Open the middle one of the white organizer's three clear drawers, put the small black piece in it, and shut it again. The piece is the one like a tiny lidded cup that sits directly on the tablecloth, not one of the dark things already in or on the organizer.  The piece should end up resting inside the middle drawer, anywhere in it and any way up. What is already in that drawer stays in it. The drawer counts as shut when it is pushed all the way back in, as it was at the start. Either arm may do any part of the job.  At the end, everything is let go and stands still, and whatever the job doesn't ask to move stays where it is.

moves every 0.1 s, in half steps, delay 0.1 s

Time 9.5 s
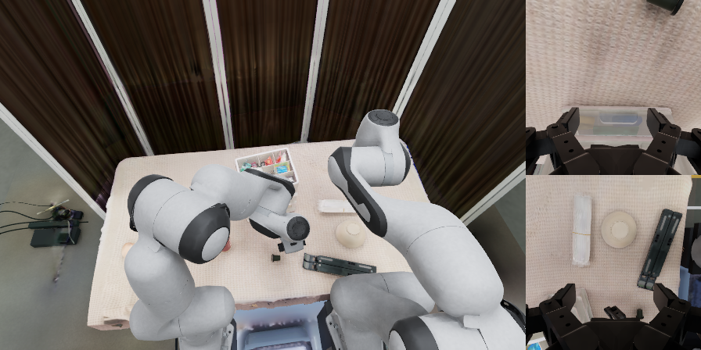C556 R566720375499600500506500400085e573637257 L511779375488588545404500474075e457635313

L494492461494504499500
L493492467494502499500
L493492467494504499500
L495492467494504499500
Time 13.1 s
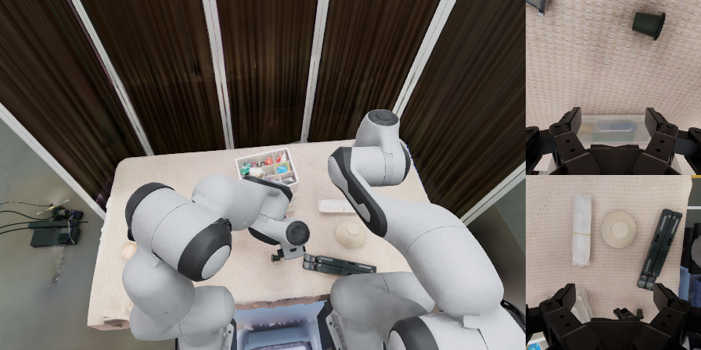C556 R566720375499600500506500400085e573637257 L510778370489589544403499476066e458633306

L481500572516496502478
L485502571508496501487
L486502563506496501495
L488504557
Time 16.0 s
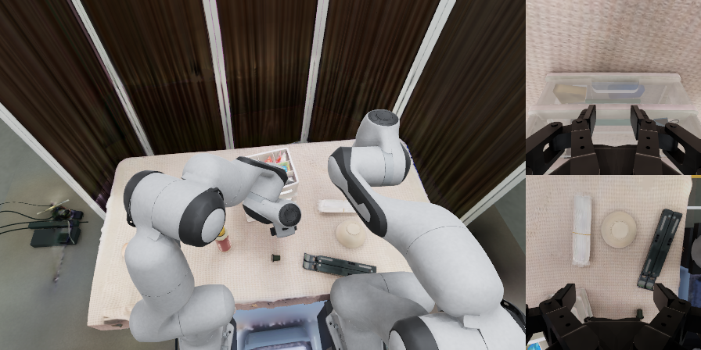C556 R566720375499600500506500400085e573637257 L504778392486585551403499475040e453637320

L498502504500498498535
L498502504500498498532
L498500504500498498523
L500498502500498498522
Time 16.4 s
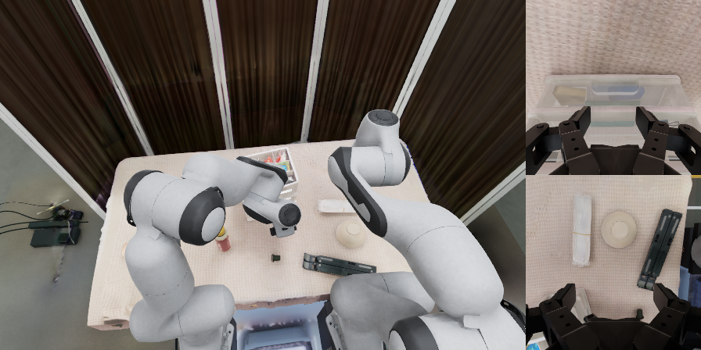C556 R566720375499600500506500400085e573637257 L504779393486585551403499475053e453638321

L500496500500498498522
L500496500500498498522
L500496500500498498522
L500496500500498498522
L500496500500498498522
L500496500500498498522
L500498500500500498522
L500498498500500500522
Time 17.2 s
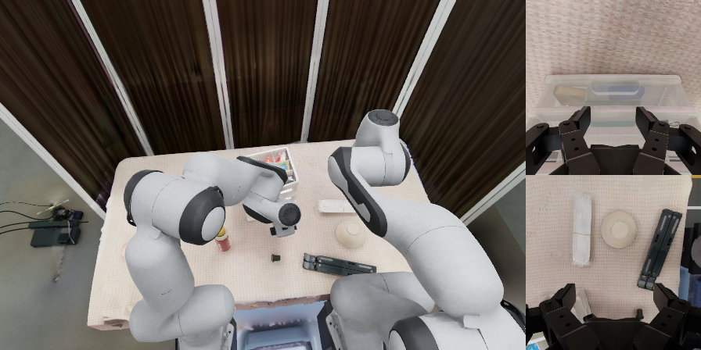C556 R566720375499600500506500400085e573637257 L504779393486585551403500475053e453638321

L498498498500500500522
L500498498500500500522
L500498498500500500522
L500498498500500500522
L501498492500500500522
L503498486498500500522
L507498471496500500522
L510498457494500499522
L514498441492500499522
L515498429492502499522
L516498423492502499522
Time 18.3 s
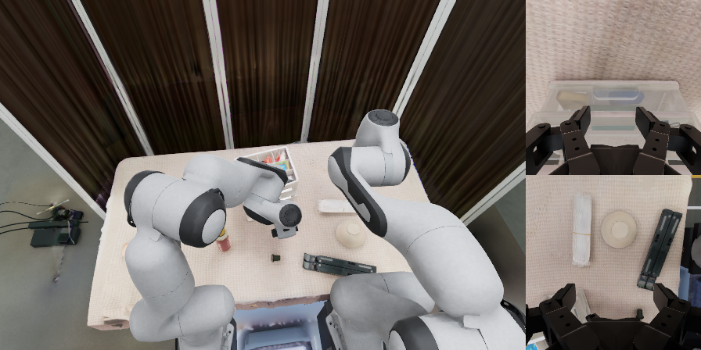C556 R566720375499600500506500400085e573637257 L506779390487586549404501474053e454637319

L514498421492502499522
L514498425492502499522
L511498431492502501522
L508498441492502501522
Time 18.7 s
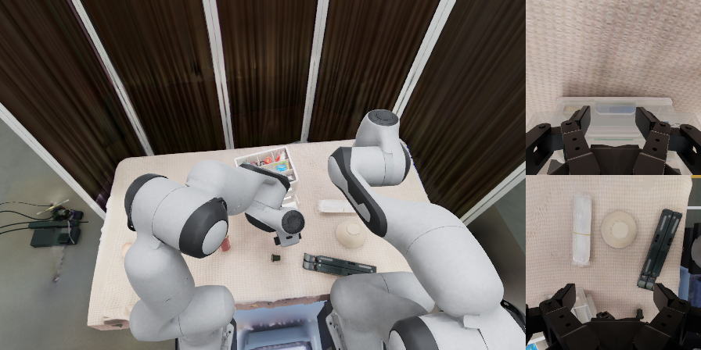C556 R566720375499600500506500400085e573637257 L508779381488588546404501474053e456635315

L505498448494502501522
L502498456494504501522
L502498462496504502522
L500498464496504504522
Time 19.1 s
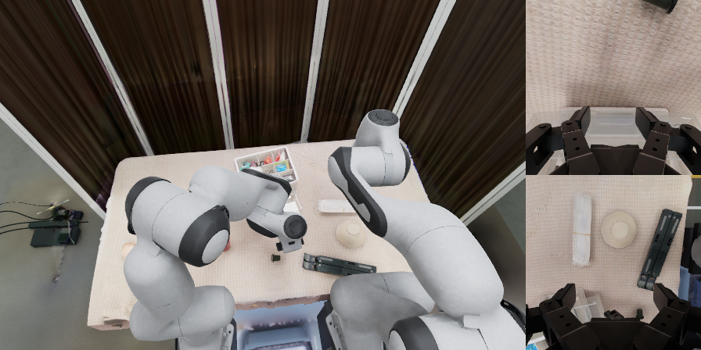C556 R566720375499600500506500400085e573637257 L510779375489589544404502473053e457634311

L499498472496504504522
L499498470496504504522
L499498470496504504522
L499498472498504504522
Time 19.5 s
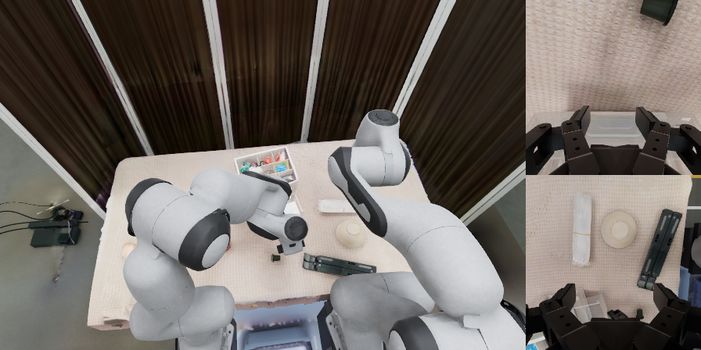C556 R566720375499600500506500400085e573637257 L511779373490590543404502473053e457634310

L496498476498504504522
L496498481498504504522
L496498483498504504522
L495498485498504504522
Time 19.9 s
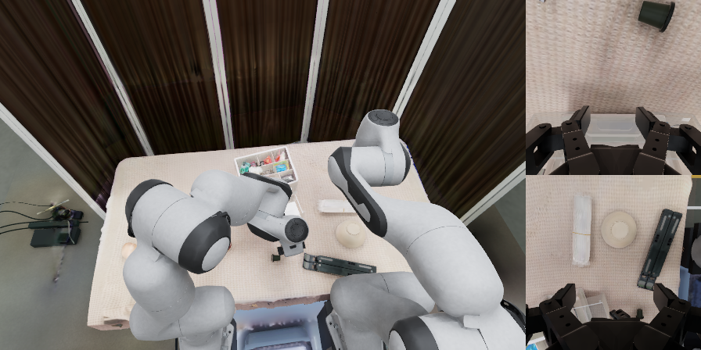C556 R566720375499600500506500400085e573637257 L511779371489590543404501473053e458633309

L495498485498504502522
L495498487500504502522
L497498492500502502522
L498500498500502502522
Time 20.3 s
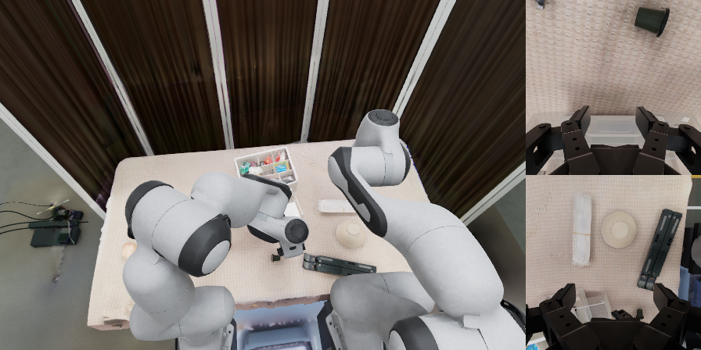C556 R566720375499600500506500400085e573637257 L510779370489590542403500474053e458633307

L500500502500500500522
L500500504500500500522
L500502504500500500522
L500502504500500500522
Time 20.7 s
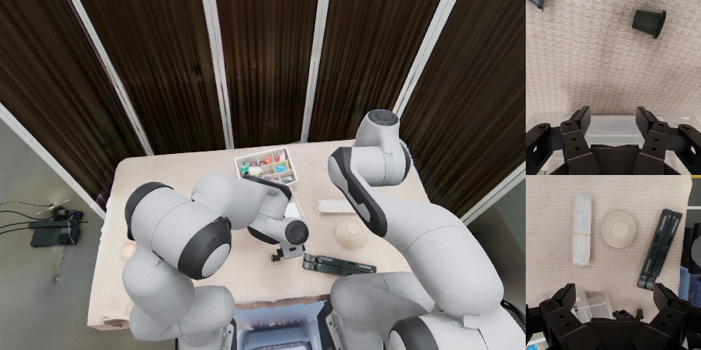C556 R566720375499600500506500400085e573637257 L510778369489590542403500474053e458633306

L500502504500500500522
L500502502500500500522
L500502502500500500522
L502502502500500500487
L502502502500500500487
L502502502500500500487
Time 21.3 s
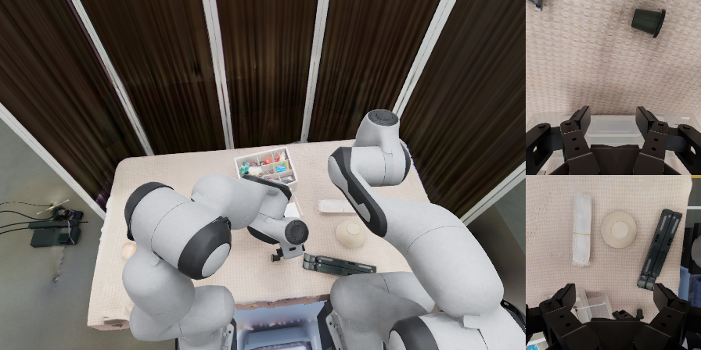C556 R566720375499600500506500400085e573637257 L510778369489590542403500475053e458633306

hold
hold
L502502500500500500495
hold
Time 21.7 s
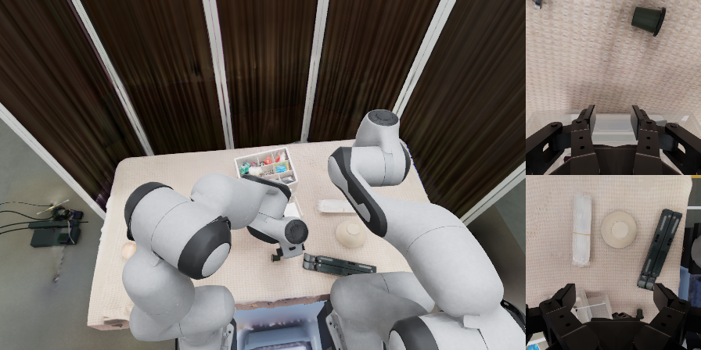C556 R566720375499600500506500400085e573637257 L510778370489590542403500474040e458633306

L502502498
L500500500
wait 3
L504500482496500500490
L510498465492502499490
L509494453488502497494
L504490444486502497500
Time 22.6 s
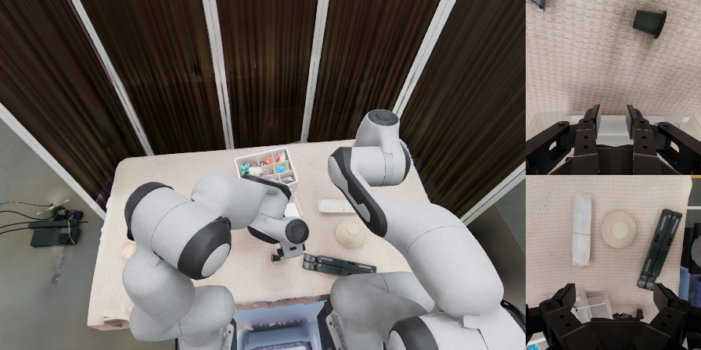C556 R566720375499600500506500400085e573637257 L511778368489591541403500475029e458633305

L479484430484508498500
L456478419484514498500
L451488405486522499532
L454500399488526499532
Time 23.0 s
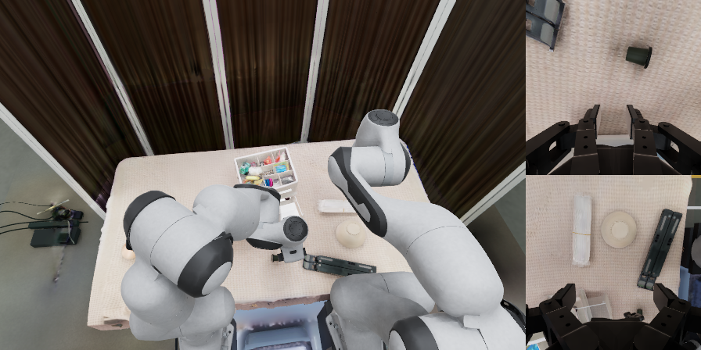C556 R566720375499600500506500400085e573637257 L512778359493595529402499479031e460631298

L467508410488528497529
L480514422484530496520
L487510450488520497512
L491506473492512497500
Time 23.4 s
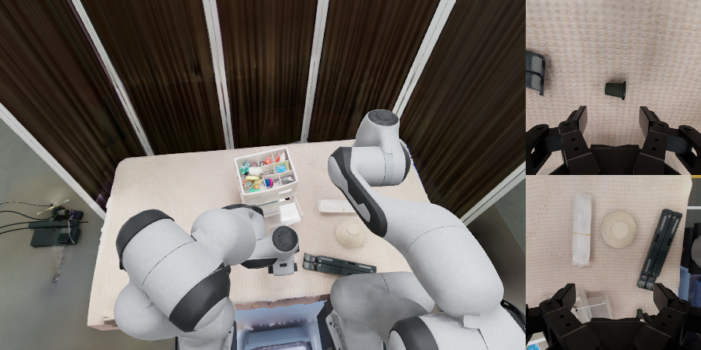C556 R566720375499600500506500400085e573637257 L508780346497597523400498493060e460630287

L493500487496504496500
L495498493
L495500493
L493500493
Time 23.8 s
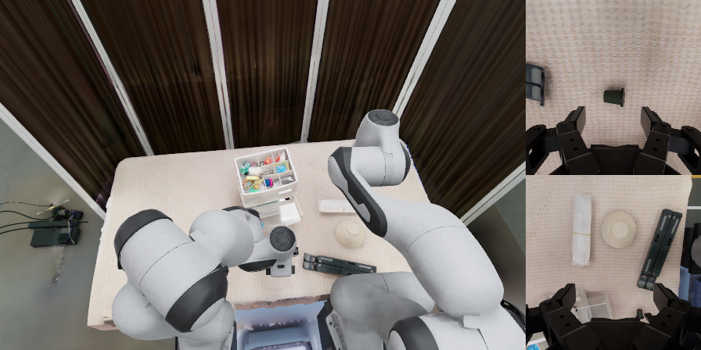C556 R566720375499600500506500400085e573637257 L508780344498598521400499497062e459630287

L493500493
L494498495
L496496498
L500496502
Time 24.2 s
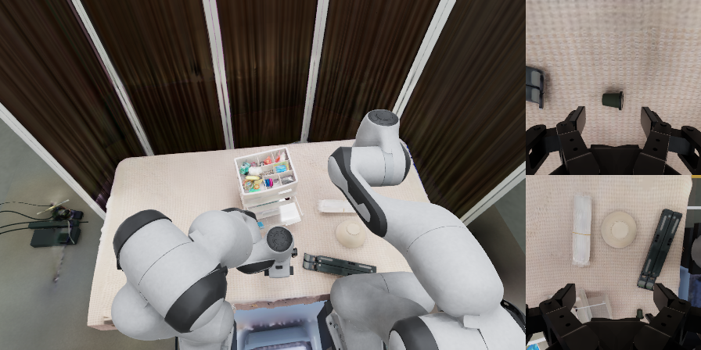C556 R566720375499600500506500400085e573637257 L507781343499598520400500496062e458630287

hold
hold
hold
hold
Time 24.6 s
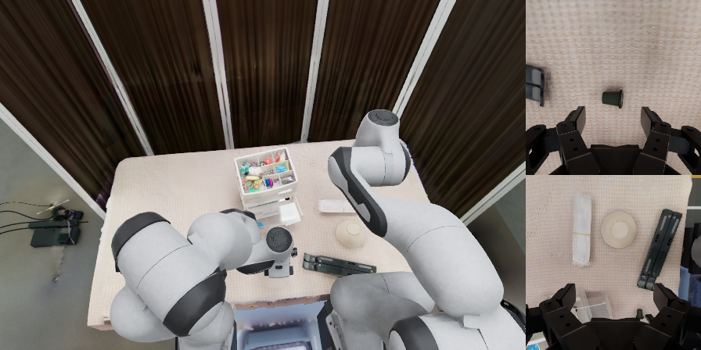C556 R566720375499600500506500400085e573637257 L507780344500598521400500496062e458630286

hold
L502526504
L501548510
L505570515e494530680
L514586520496496496500e481544721
L524584523495494493500e474550716
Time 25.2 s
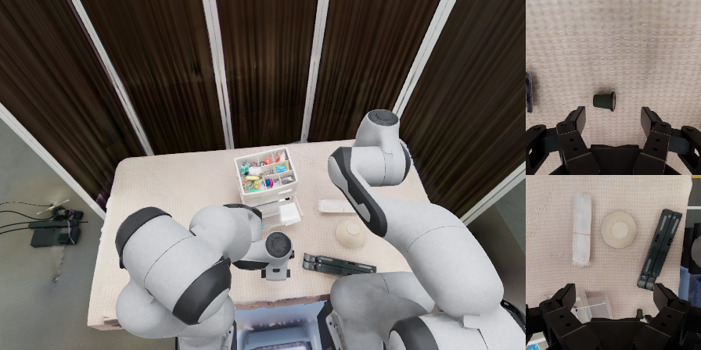C556 R566720375499600500506500400085e573637257 L504783344497597523400497499062e459631292

L525578527495494493500e474552698
L525566529496492496500e480550659
L521550528496492498500
L517532526498492498460
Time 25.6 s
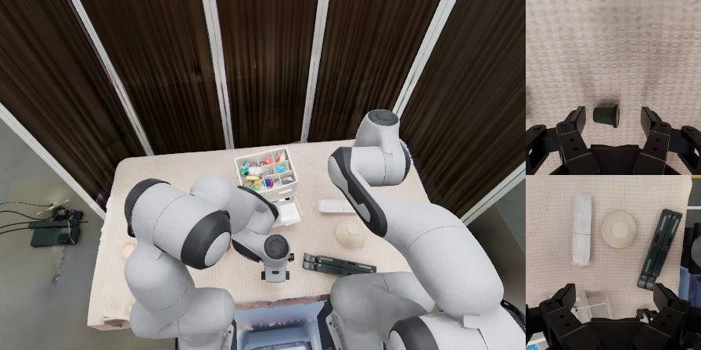C556 R566720375499600500506500400085e573637257 L505791344499598521400499499062e457634311

L514520524500494498460
L508512523502496500460
L506510523504496500460
L504508522504496500460
